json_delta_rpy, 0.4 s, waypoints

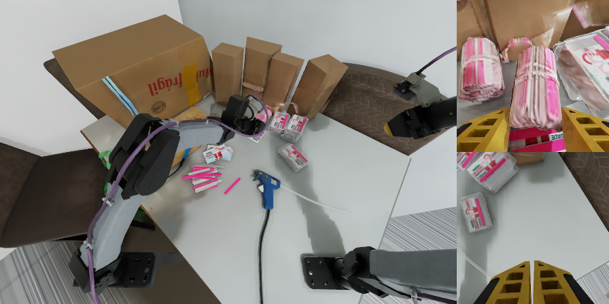R 331 -424 219, 36 14 -92, 34 -94 -1, 0. L 511 -112 39, 57 -64 -51, -70 -71 11, 46. Camera 61 -2 547, 51 1 -86, 1 -100 0

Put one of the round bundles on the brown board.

{"right": {"position": {"x": -0.2, "y": 0.1, "z": 0.1}, "rotation": {"roll": 0.0, "pitch": 0.1, "yaw": 0.0}}, "left": {"position": {"x": -15.2, "y": 51.3, "z": 51.6}, "rotation": {"roll": -0.6, "pitch": -0.5, "yaw": 0.7}, "grip": 0.37}}
